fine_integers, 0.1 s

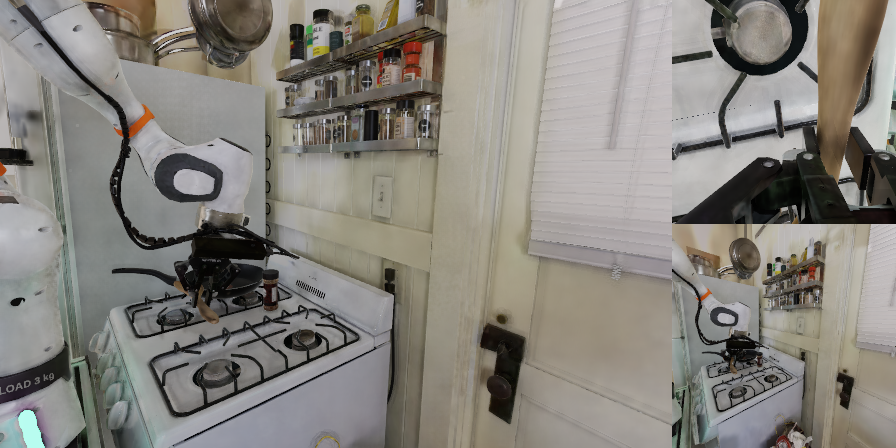R 288 58 165, -16 21 -97, -98 10 19, 22. Camera 76 -645 464, 63 75 -17, 77 -64 3
28828,5809,16520,-20523,23236,4126,2195

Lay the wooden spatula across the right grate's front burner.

27672,1618,11880,-21830,22010,4486,5
